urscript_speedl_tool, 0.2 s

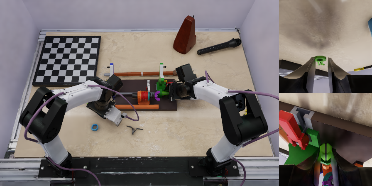R 120 919 494, -21 91 36, 0 37 -93, 18. L -218 925 434, -23 97 12, -52 -2 -86, 21. Camera 957, -1 88 48, 100 1 0

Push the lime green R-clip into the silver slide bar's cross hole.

speedl(in_tool([0.000, 0.000, 0.000, -0.01, -0.01, 0.00]), a=5) # right
rq_move(245) # right
speedl(in_tool([0.000, -0.005, -0.001, 0.00, 0.00, 0.00]), a=5) # left
rq_move(227) # left
